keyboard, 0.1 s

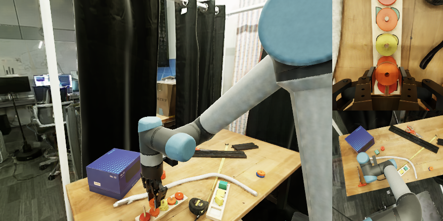R -56 465 538, 0 100 0, 62 0 -78, 33. Camera 536, -1 25 97, 100 3 0

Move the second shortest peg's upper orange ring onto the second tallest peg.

> f1 x32
